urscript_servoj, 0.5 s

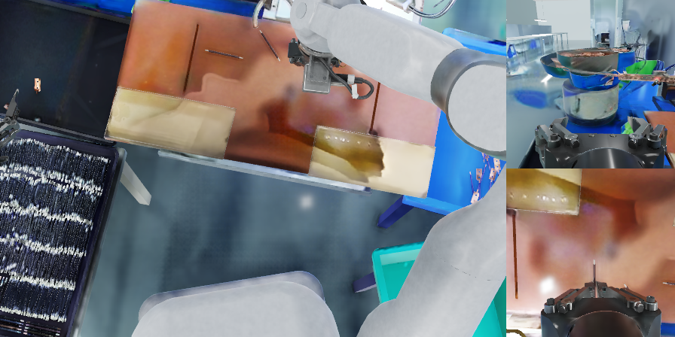R joints -109 -65 53 93 3 27 -35, 543 -227 54, 19 -4 -98, 24 97 0, 4. L joints 76 -45 -49 -121 -50 34 6, 541 326 154, 93 -25 -27, -26 -96 -1, 88. Camera 85 -47 1136, 25 -4 -97, -15 -99 0
servoj([-1.9055, -1.1360, 0.9169, 1.6188, 0.0467, 0.4722, -0.6173]) # right
rq_move(245) # right
servoj([1.3235, -0.7779, -0.8593, -2.1076, -0.8683, 0.6002, 0.1068]) # left
rq_move(0) # left

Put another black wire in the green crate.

servoj([-1.7561, -0.9947, 0.8223, 1.8320, -0.0143, 0.4643, -0.6159]) # right
rq_move(255) # right
